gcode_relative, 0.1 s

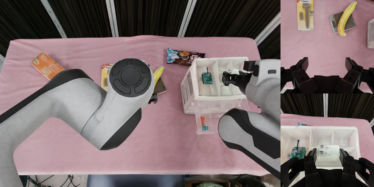R 546 -378 251, 68 2 -74, 4 -100 1, 47. L 437 -15 263, 21 1 -98, 4 -100 0, 78. Camera 234 -35 849, 37 0 -93, 0 -100 0

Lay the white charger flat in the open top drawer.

T1 G91 G1 X-3.3 Y-0.2 Z9.8 A0.0 B1.2 C0.2 S6.4
